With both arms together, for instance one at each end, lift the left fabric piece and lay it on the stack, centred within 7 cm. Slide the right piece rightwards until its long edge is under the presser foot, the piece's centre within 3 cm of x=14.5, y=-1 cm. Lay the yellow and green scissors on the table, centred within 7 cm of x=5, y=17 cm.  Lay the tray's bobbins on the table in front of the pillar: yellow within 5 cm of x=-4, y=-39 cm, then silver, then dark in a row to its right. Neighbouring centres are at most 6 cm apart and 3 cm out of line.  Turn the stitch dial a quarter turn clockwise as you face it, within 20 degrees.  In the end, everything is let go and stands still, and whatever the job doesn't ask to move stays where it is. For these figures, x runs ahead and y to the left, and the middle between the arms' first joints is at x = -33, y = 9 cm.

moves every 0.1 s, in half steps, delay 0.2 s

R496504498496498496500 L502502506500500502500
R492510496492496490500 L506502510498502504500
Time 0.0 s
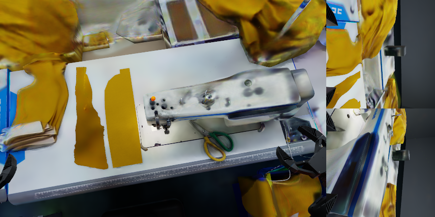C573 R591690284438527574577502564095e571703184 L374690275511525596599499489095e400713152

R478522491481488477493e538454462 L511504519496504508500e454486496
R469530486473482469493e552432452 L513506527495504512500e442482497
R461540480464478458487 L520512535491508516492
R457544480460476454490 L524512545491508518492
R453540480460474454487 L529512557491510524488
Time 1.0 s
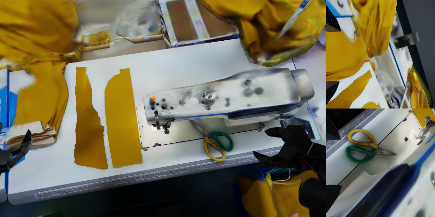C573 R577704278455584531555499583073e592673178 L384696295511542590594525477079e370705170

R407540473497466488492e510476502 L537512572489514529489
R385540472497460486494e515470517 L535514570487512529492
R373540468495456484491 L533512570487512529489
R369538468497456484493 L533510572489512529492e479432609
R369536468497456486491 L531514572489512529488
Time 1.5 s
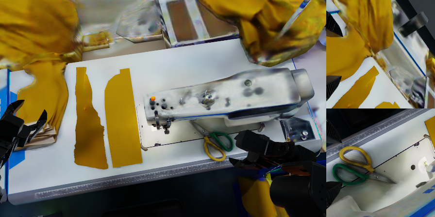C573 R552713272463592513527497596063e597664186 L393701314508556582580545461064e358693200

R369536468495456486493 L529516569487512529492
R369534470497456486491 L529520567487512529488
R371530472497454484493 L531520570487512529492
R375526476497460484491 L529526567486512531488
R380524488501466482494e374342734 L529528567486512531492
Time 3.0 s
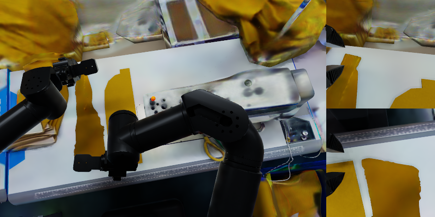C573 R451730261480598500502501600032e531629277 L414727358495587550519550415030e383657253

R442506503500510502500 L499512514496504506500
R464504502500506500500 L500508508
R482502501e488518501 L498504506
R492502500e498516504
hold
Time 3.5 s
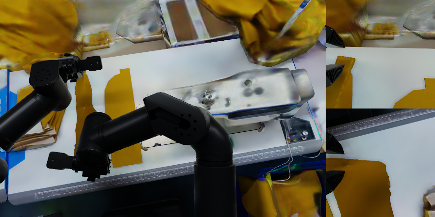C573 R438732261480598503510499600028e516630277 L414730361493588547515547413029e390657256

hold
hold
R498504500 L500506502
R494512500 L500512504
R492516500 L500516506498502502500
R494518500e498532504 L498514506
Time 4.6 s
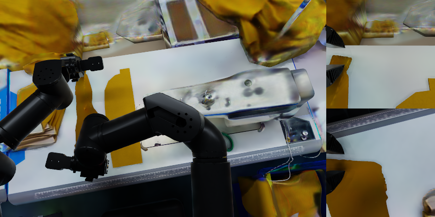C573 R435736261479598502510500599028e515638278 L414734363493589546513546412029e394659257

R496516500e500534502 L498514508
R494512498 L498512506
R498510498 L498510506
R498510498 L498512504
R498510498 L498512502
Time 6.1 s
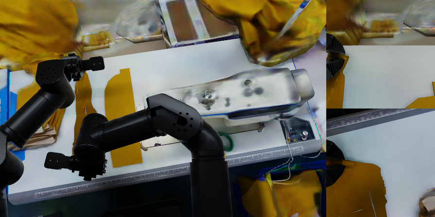C573 R433738262478598502510500599009e515645278 L414738365492588546513547413010e397661257

R506506492500500498492 L500502496498498498491
R500500500500500500492 L500500500500500500491
hold
R502498500
hold
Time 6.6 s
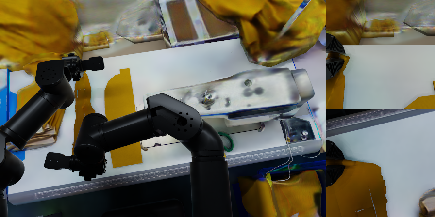C573 R433738261478598502510500600009e515645278 L414737365492588546512547412010e397662257

hold
hold
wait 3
R496486502502500502492 L496486500
R492472504502500504492 L494474500502498500492
R484440507502500510492 L488440501504498500492
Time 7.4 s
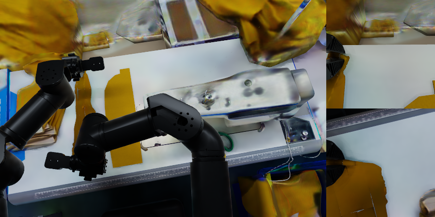C573 R433738261478598502510500600009e515645278 L414737365492588546512547412009e396662257

R478414509503498514492 L486414503506498498492
R459404512503496518492 L470402509510498498492
R447408513503496522492 L457406510512500501492
R421422520504500532492 L427424512520502503492
R397434521504500542492 L407436517526506503492
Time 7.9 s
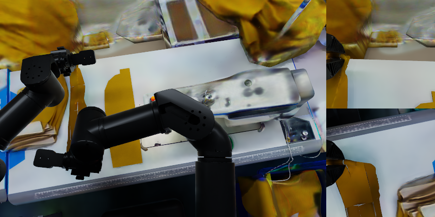C573 R428721263468595502508500600009e518639278 L408721365492586550514550415009e387655255

R397462515502500542492 L401468515524506503492
R403482513502502538492 L409484518524506503492e444524461
R418514508501500526492 L421522514516506501492e463538470
R424534506499500516492 L427548510510504498492
R438550507500500510492 L435558511508502500492
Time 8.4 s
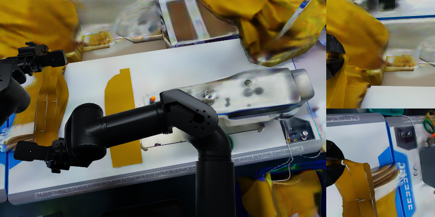C573 R401710268437577506508499600009e518645278 L384713369493573568508568427009e371656246

R448552507500500510492 L441558509508500502492
R458550506500502508492 L454554508506500500492
R462548504500502506492 L462552506504502500492
R472536501 L474538507
R482528501498500504492 L480526505
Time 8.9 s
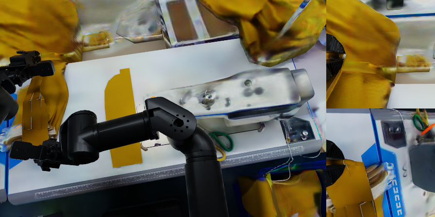C573 R389720270431572507508499600009e511654277 L372726372494569572506572431009e369663243

R488512499 L492510506
R496506498 L496502502
R496500498
R496500498
R496500498
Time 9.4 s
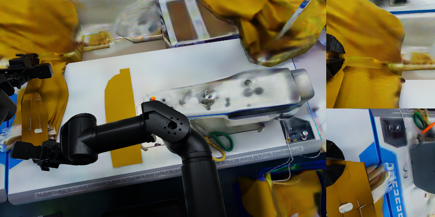C573 R386725270430571506509500600009e508658276 L368731372494569572506573431009e371665244

hold
hold
R500500500500500500528 L500498502502500500528
R500498500500500500528 L500498502502500500528
R508488498500500496525 L500492498500500500524
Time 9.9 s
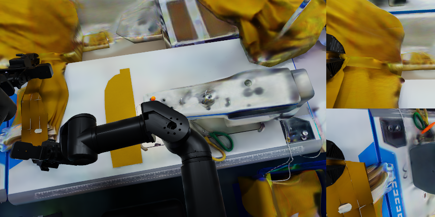C573 R386725270429570506508500600012e508657276 L368730372494568573506573432012e371665244

R516478495500500492511 L500488494498500500511
R538452492501500484510 L502470494498500500508
R561434489499500476507 L504450494500500500505
R588438494499504476507 L517434487502500500508
R614458496501506478500 L527430479502500500506
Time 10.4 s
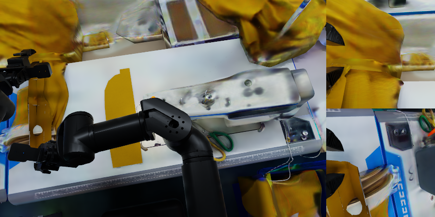C573 R394718267439579504508501600041e511652277 L369725371494569572506572431039e368663242

R630490494499506480500e582478512 L550446466499500488510
R630504494499506482500 L562464455495498476507
R632514494499506482500 L573486445493498472510
R635514493499506482500 L579500440493498474507
R636514495497506482500 L581508436491498474510e481526471
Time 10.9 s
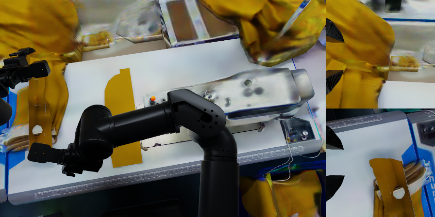C573 R426715265455589506515500599044e528643278 L380715361502572569517568429050e360660236

R634514497497506482500e589468484 L581508438493496472507e485530473
R634512501499508482500e587464478 L583508436493496472510
R636510503499508480500 L581508436491496474507
R636510507500514490500 L581506438491496474510
R634508511504520500500 L579508438493496474507
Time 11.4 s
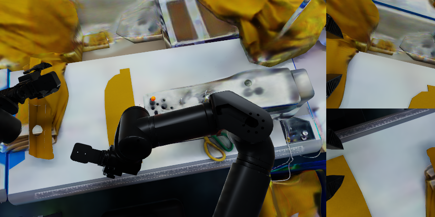C573 R461719264471595506521500598044e554639272 L401718344517575563536555425064e356665229

R636508511504524506500 L579510438493496474510
R634508511504526508500 L579514440491496472507
R631504514504528510500e631514358 L581518444491498474509e511552483
R631504518504526510500e612514339 L581522446489498475506e519556487
R631502520506526508500 L587530448483502481500
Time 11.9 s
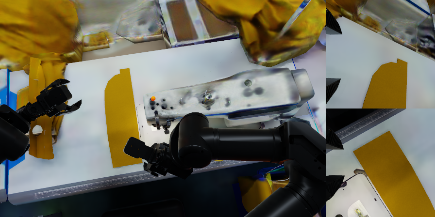C573 R491721268469594515540499592044e583642252 L419721329531575559549540423075e356671226

R631502520506528508500 L584532454477504487500
R629504522506528508500 L584534460477506489500
R631506524506530508500 L582538464476506491500
R627510522508522510500 L572538467478506491500
R623514520508514510500 L565534471480506491500
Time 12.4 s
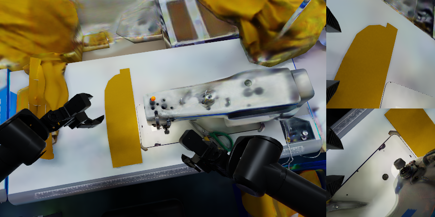C573 R525722274466590527560499580044e602647210 L440730317543579544551518416079e363681229

R604518511504508508500 L547530478484502495500
R586520510504506506500e485506439 L543524482486502495500
R558516507502506504500e490508463 L526516491492502498500
R536508504502506504500 L516510495496502498500
R518502503 L508504498
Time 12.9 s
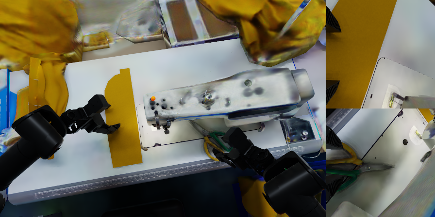C573 R551726279462586535567499575044e600649183 L454737310550582530549502413079e371685234

R510504498 L504500500
hold
hold
hold
hold
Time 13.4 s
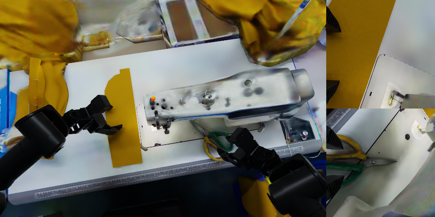C573 R554726280461585536568500574044e599650181 L455738310550582528548501412079e372686234

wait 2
L502502500
L500506500
L500510502
L498512502
L498512500
L498514498
L500500500
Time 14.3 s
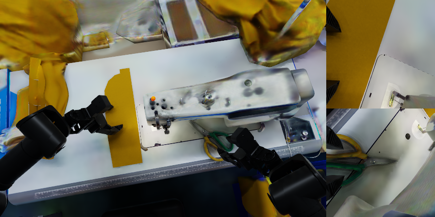C573 R555726280461585536568500573044e599650181 L456739310551581529548501412079e373686234

L500500500500500500500
hold
hold
hold
L496504500
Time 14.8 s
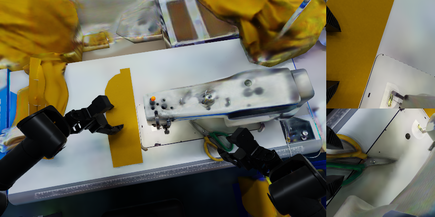C573 R555726280461585536568500573044e599650181 L456740310551581529548501412080e373686234

L498506500
L512506503
L524504503
L544506504
L556506507
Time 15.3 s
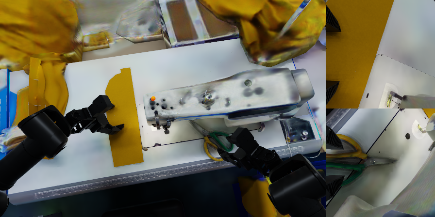C573 R555726280461585536568500573044e599650181 L459740311551581529548502412081e376687235

L562506507
L560506507
L546506504
L530506503
L512506503
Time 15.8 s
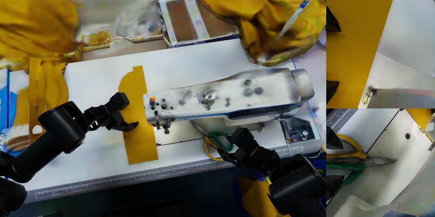C573 R555726280461585536568500573044e599650181 L472740313552581529548501412081e385689240

L502506498
L498504498
L498504498
L498504498
L498504498
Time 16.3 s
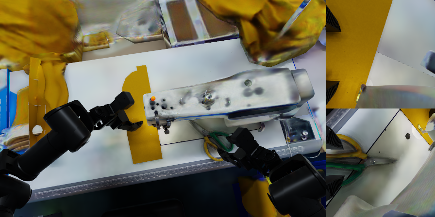C573 R555726280461585536568500573044e599650182 L475740314551581529548501412081e387689241

L498504498
L498504498
hold
R494508504 L498488498
R490516510500502500500 L498474498
R481526511498504502500 L474450503
R479532511498506502500 L454432506
R486532507 L413426510
R490528504 L394424507
R496524504 L375430512504492498500e408446465
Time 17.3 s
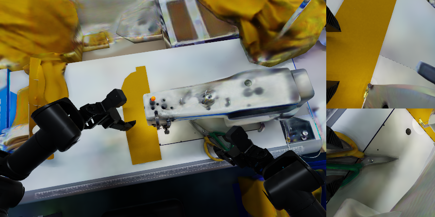C573 R552732282462585537571500571044e600651185 L467732312551582528548500412080e382685241

R496520502 L375434510504484496500e416456456
R498510502500498500460 L371440512504480496500
R496502500500498500460 L371444512504480496500
R498500500500500500465 L373448508504482496500
R498500500500500500467 L375448508504482496500
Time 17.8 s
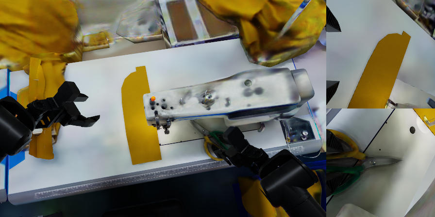C573 R551737282462585537570500571033e600652188 L431716314548581534559500419080e360674230

R498500500500500500467 L396456507504484498500
R498500500500500500467 L414462508504486498500
L448472505502492498500
L466478506502494498500
L488486503
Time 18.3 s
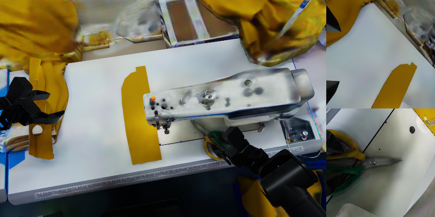C573 R551737283462585537571500571033e600652188 L406708314543580541569500428080e350667219

L496488504
L504492502
L504492504
L504492504
L504492504
L502492502
L502496502
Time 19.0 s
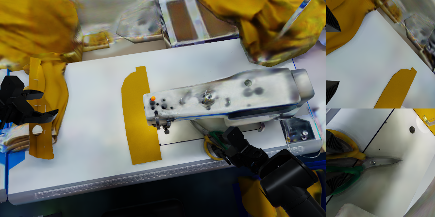C573 R551737283462585537571500571033e600652188 L404707315543580542570500429080e349666218

hold
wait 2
R502488496
R502476492
R503470476502498500490
R504472456
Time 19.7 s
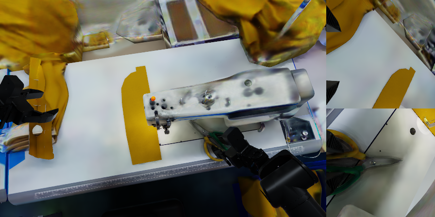C573 R551736281462585537570501571033e600652187 L404706315544579543570500428080e349666218

R476480459502490498490
R445484473502484498490
R407484479502476500490
R385482480502472500490
R369482482502470502490
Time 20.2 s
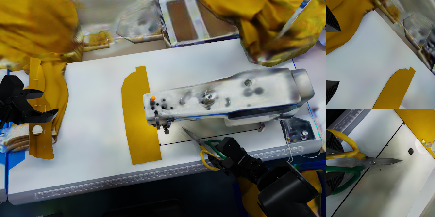C573 R544731273460585533564500577033e599650182 L404706315544579543570500428080e349666218

R369484486502470500490
R368488494502482500490
R368490502
R371496510500506500490
R373502518502516500490
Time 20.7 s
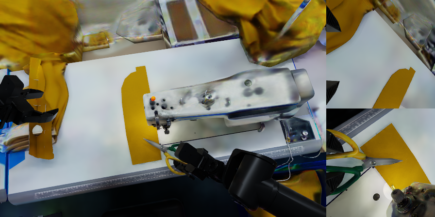C573 R510728268454585525548500588033e600650210 L404706315544579543570500428080e349666218

R375508520502518498490
R373510514498516500490
R369508518500518500490e363492645
R367506520500518500490e352502621
R381506516500516500490
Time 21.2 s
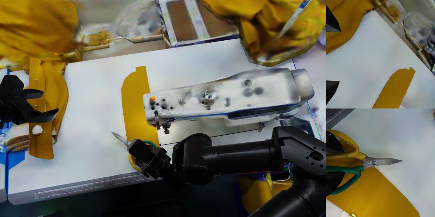C573 R477729272458585532561500579033e580644256 L404706315544579543570500428080e349666218

R391502521502516502490
R417508516502512502490
R439512513500508504490
R459520512
R467522512
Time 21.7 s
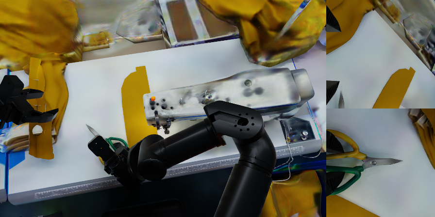C573 R451731275463585537570499571033e550648275 L404706315544579543570500428080e349666218

R478520509
R484520507
R490510506
R496502506
R498498504
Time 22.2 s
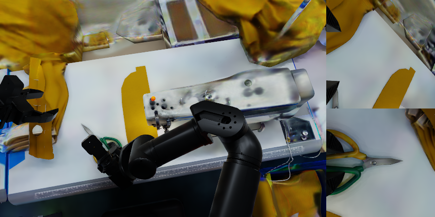C573 R445737276463585537571500570033e543652277 L404706315544579543570500428080e349666218

R498498504
R498498504
R498498504
R498498504
R498498504
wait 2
R500498502502500500514
R500498502502500500514
R500486498500500500512
R500472498500500498506
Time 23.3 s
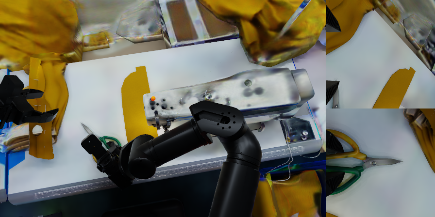C573 R445736277463585538571500570036e543651277 L404706315544579543570500428080e349666218

R518454497498502498500
R534444492496504498500
R573454482492508494500
R604468471490512490500
R624478468487514487500
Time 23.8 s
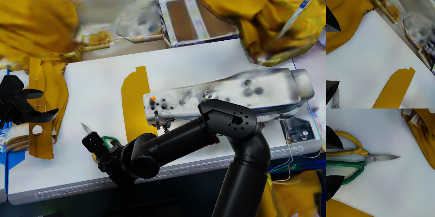C573 R451728276466587536574501568045e550647275 L404706315544579543570500428080e349666218

R630482466485514487500
R633484478490518490486
R635486485492522492486
R637492493498528496489
R636494503506530500495
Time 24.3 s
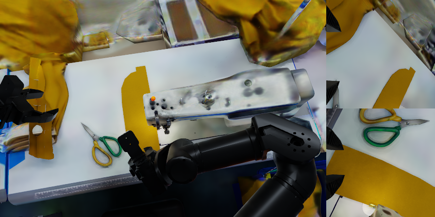C573 R483722269479593530583500556039e576642259 L404706315544579543570500428080e349666218

R636498503506532500500
R634500509504532500500
R633500515506532502500
R635500519508534502500
R637500519506534500500
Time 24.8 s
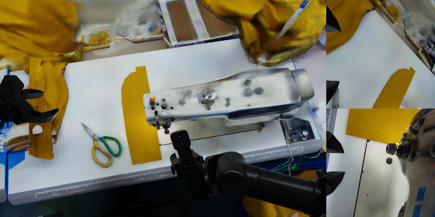C573 R518722271489592538595498531032e599648220 L404706315544579543570500428080e349666218

R637500521506534500500
R639500525508534500500e477536395
R639502523508534500500e476534417
R637506527506526500500
R637508525504516500500
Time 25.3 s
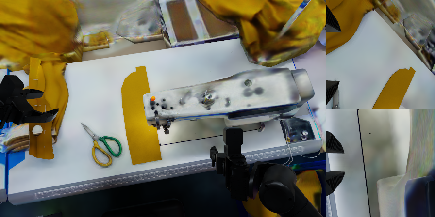C573 R554722276501589545600499501032e599657186 L404706315544579543570500428080e349666218

R639508527502510500500
R639510527500508500500
R637512531502508500500
R635514531502508500500
R633516528500508500500
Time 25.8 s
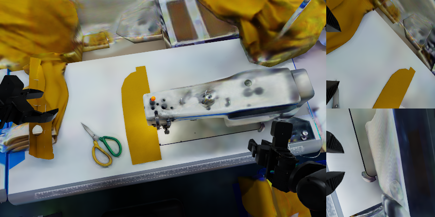C573 R588725282505588547600500490032e597660180 L404706315544579543570500428080e349666218

R633516530500508498500
R631520528500508498500
R627526522500510500500
R607528513500512500500
R590528510500514500500
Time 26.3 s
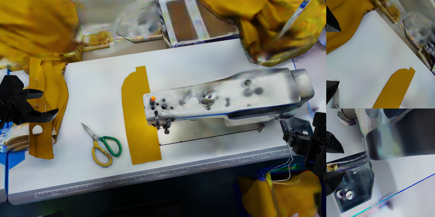C573 R622729290508587548599500484032e599658187 L404706315544579543570500428080e349666218

R558520507500510500500
R536512502
R516506503
R504504500
hold
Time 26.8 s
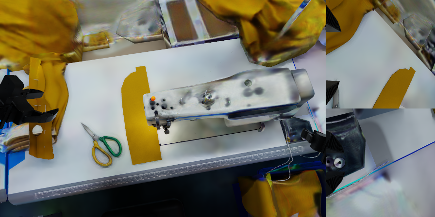C573 R639733293511587548597500476032e601656194 L404706315544579543570500428080e349666218

hold
R500506502
R500508504
R500508504
R500508504
R500508506
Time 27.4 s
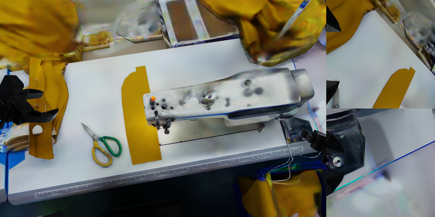C573 R640734293512587548597500477032e601656195 L404706315544579543570500428080e349666218

R500508506
R500508506
R500508506
R498506506
R498506506498500502500
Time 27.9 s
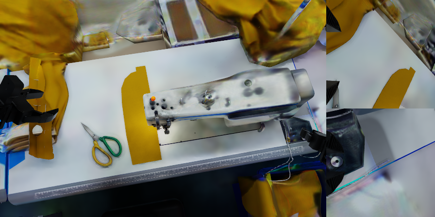C573 R640737294512587548597500477032e601656196 L404706315544579543570500428080e349666218

R500506504
R500506502
R500508500
R498508502
R498506504
